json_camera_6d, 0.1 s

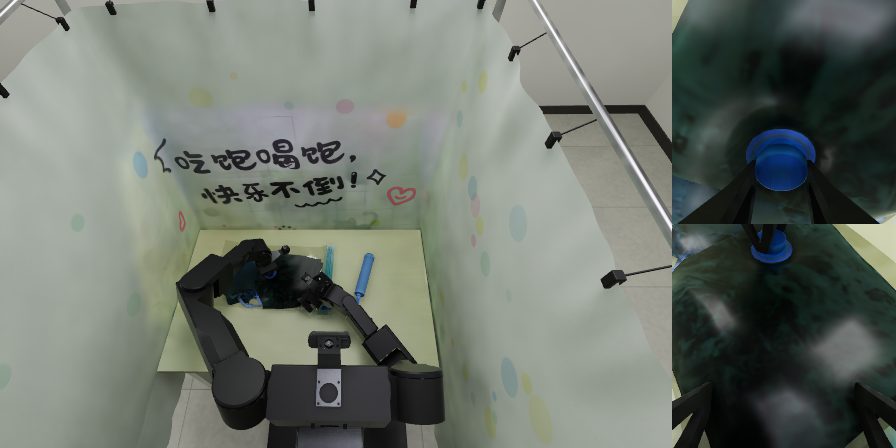R -111 255 1428, -61 2 80, 55 -71 43, 100. L -271 189 1484, 4 57 82, 50 71 -51, 35. Camera 1358, -2 -56 -83
{"right": {"position": [-0.111, 0.255, 1.428], "rotation": [-0.574, -0.701, -0.423, 0.550, -0.713, 0.435], "gripper": 0.100}, "left": {"position": [-0.271, 0.189, 1.484], "rotation": [0.868, -0.427, 0.253, 0.495, 0.705, -0.507], "gripper": 0.035}}

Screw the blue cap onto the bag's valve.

{"right": {"position": [-0.101, 0.277, 1.446], "rotation": [-0.602, -0.709, -0.367, 0.554, -0.702, 0.448], "gripper": 0.100}, "left": {"position": [-0.273, 0.188, 1.486], "rotation": [0.938, -0.298, 0.176, 0.346, 0.773, -0.532], "gripper": 0.000}}
